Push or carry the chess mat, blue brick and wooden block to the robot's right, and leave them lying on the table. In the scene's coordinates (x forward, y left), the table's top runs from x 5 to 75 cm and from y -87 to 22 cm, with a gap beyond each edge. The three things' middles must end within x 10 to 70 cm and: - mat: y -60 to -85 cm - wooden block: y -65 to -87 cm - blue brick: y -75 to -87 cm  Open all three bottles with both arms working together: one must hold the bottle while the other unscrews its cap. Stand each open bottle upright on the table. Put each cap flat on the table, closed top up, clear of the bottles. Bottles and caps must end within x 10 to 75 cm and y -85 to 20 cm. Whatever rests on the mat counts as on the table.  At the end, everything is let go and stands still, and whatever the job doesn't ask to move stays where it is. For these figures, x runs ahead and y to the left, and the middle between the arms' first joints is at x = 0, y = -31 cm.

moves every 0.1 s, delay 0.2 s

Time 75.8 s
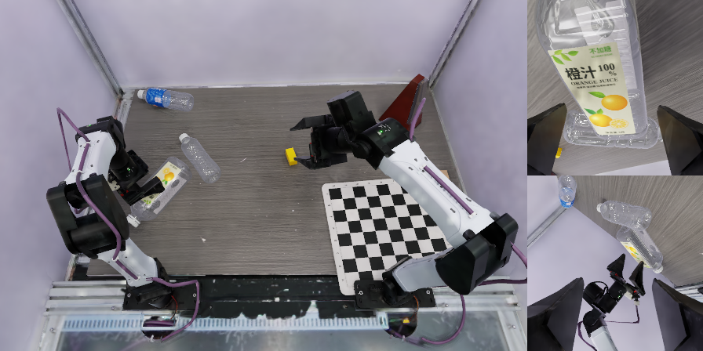C559 R511667373457574551512561422066 L408711371503600497431504573089

R501502499 L503539496499501500500
L503530497
L503523496499501500500
L503514498
L502510499
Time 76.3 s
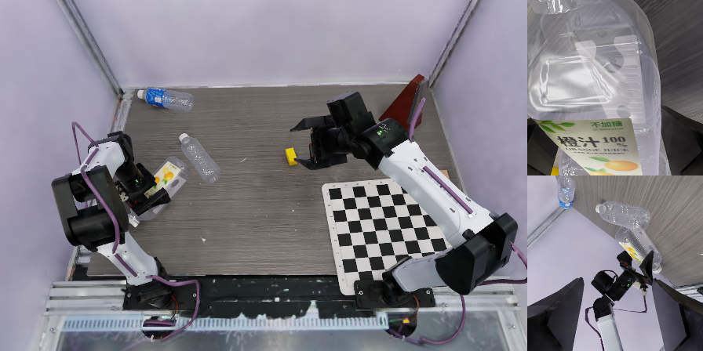C559 R511668373457575551512561421066 L409724369504600494431507572089

L503509498
L503508497
L503508497
L503508496
L503507496499501499460
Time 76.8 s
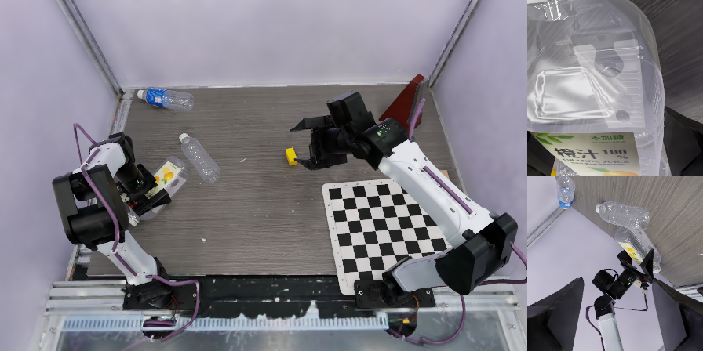C559 R511668373457575551512561421066 L409726369504600495431507572089

L502504498500501500460
L501502499500500500460
L501501498500500500460
L501501499500500500460
L501501499500500500460
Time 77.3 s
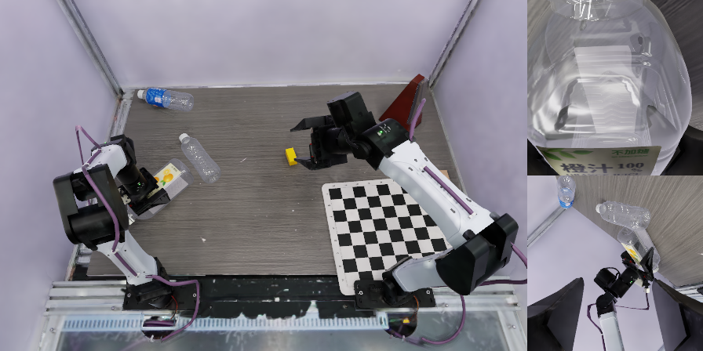C559 R511667372457575551512561421066 L409727369504600494431507572068

L503495492497501499490
L505489486494502498490
L505475490497507500490
L505462494500512501490
L509447505508522505490
L511437518517531509490
L520437520523541512490
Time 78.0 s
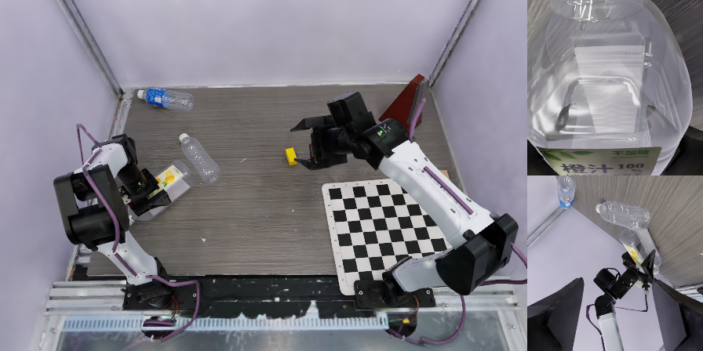C559 R511667372457575551512561421066 L411724367505600491435510576068

L526442519524548514490
L531448517525553516490
L532449520528556517490
L533448524531557518490
L534447526533558517490
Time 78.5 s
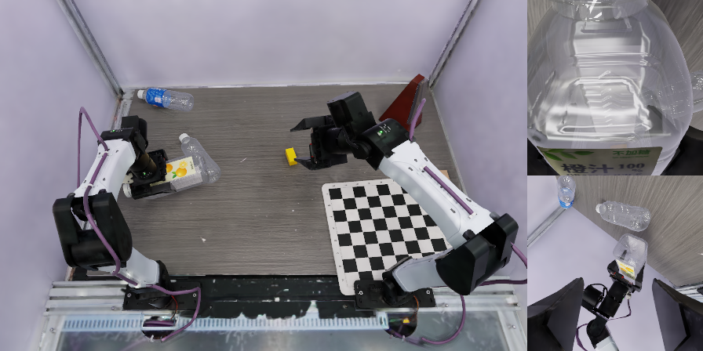C559 R511667372457575551512561421066 L423707371498599515481485597068

L534447527534557518490
L535446528535557517490
L535442533537556518490
L536437538541555519490
L537432545547551521490
